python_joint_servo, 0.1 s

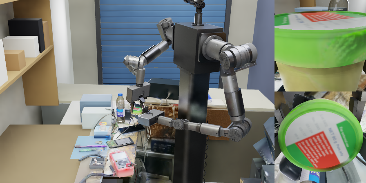R joints 156 -107 -140 -67 37 124 -55, 378 -19 157, 6 -14 -99, 91 41 0, 70. L joints -78 -80 148 -98 25 -4 -19, 378 -19 126, 50 -86 -6, -86 -50 -1, 64. Camera 990 1676 927, -32 -88 -34, -94 34 0
right.servo_j([2.722, -1.873, -2.436, -1.165, 0.638, 2.162, -0.963])
right.gripper.move(0.070)
left.servo_j([-1.358, -1.394, 2.576, -1.709, 0.433, -0.064, -0.335])
left.gripper.move(0.064)

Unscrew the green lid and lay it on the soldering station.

right.servo_j([2.733, -1.854, -2.472, -1.199, 0.682, 2.144, -1.096])
right.gripper.move(0.059)
left.gripper.move(0.054)
